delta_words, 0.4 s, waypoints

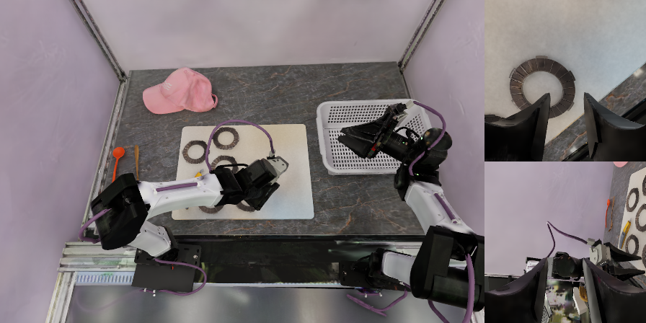R 222 663 408, -81 -4 58, 1 100 8, 39. L -3 881 328, 37 85 37, 70 0 -71, 36. Camera 945, -6 89 45, 100 6 0

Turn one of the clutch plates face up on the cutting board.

R right 0 open 1 L left 6 down 28 near 8 tipnear 2 cw 3 tipleft 2 open 1
